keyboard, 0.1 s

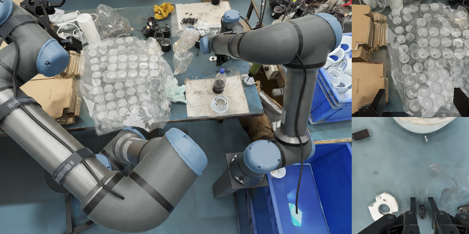R 250 946 858, 0 100 1, 54 1 -84, 17. L -389 531 534, -4 87 49, 100 0 10, 88. Camera 961, -1 89 46, 100 1 0

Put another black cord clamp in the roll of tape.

R> x1
